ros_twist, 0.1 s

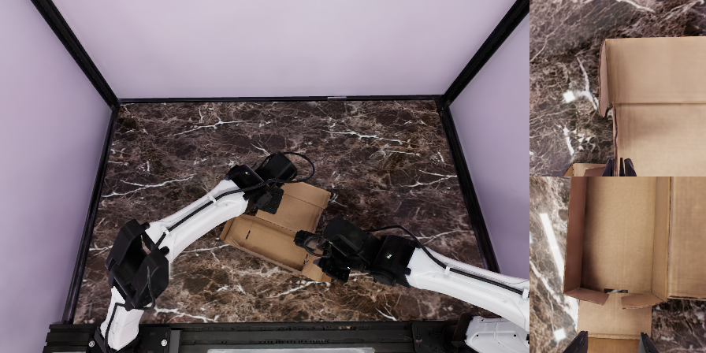R 194 -77 90, 17 43 -89, 92 -39 -1, 37. L 355 65 94, 31 -7 -95, -38 -92 -6, 2. Camera 40 58 908, 42 0 -91, -1 -100 -1

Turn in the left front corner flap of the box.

right_twist: {linear: {x: 0.003, y: 0.024, z: -0.071}, angular: {x: -0.03, y: 0.02, z: -0.01}}
right_gripper: {position: 0.036}
left_twist: {linear: {x: 0.000, y: 0.000, z: 0.000}, angular: {x: 0.00, y: 0.00, z: 0.00}}
left_gripper: {position: 0.000}
